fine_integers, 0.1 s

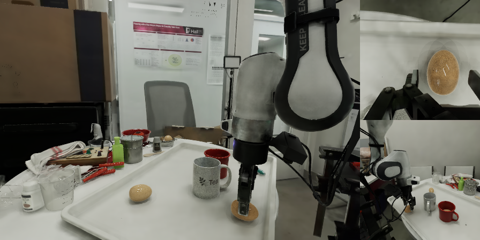R 386 40 42, 0 0 -100, 0 100 0, 69. Camera 349 492 326, 42 -89 -18, -90 -43 1
38558,4013,4225,-28,31404,-13,6944

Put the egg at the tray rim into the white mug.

38558,4013,4225,-30,31404,-13,2947
